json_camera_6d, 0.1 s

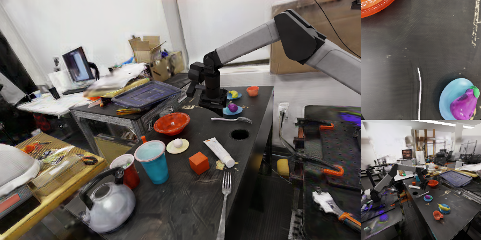R 189 -44 774, 16 61 78, 37 -77 53, 52. Camera 439, -22 -85 -47
{"arm": {"position": [0.189, -0.044, 0.774], "rotation": [-0.916, -0.198, 0.350, 0.366, -0.768, 0.525], "gripper": 0.052}}

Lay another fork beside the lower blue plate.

{"arm": {"position": [0.166, -0.037, 0.733], "rotation": [-0.981, -0.149, 0.124, 0.194, -0.733, 0.652], "gripper": 0.048}}
